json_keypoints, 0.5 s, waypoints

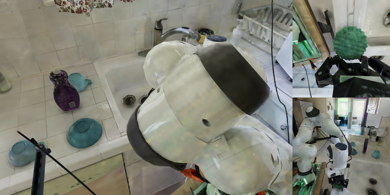R 306 -180 8, -6 -7 -100, 96 -27 -4, 68. Camera -20 378 659, 58 -41 -71, -58 -81 0
{"arm": {"points": [312.3, -171.8, 127.2, 263.1, -167.9, 9.3, 348.0, -191.6, 6.1]}}

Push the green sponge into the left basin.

{"arm": {"points": [368.6, -111.3, 141.0, 327.2, -98.0, 20.9, 403.7, -140.8, 21.8]}}
